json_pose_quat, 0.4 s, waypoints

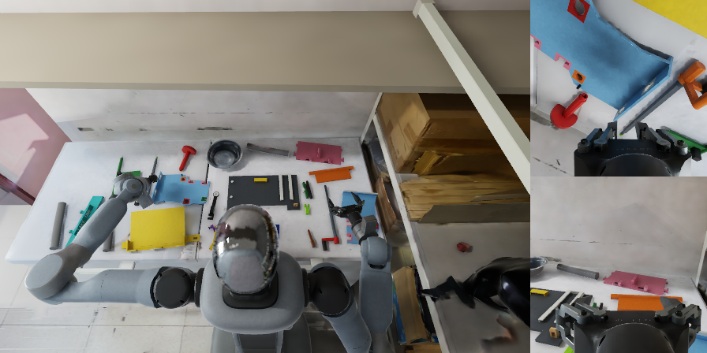R 419 -347 164, 93 23 -29, 24 -97 -1, 103. L 544 494 98, 66 9 -74, -43 86 -27, 28. Camera -174 -43 1177, 56 1 -83, 1 -100 -1
{"right": {"position": [0.419, -0.347, 0.164], "rotation": [0.074, -0.799, -0.094, -0.590], "gripper": 0.103}, "left": {"position": [0.544, 0.494, 0.098], "rotation": [0.356, -0.258, 0.897, -0.049], "gripper": 0.028}}

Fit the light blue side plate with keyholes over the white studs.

{"left": {"position": [0.514, 0.496, 0.083], "rotation": [0.383, -0.024, 0.923, 0.014], "gripper": 0.026}}
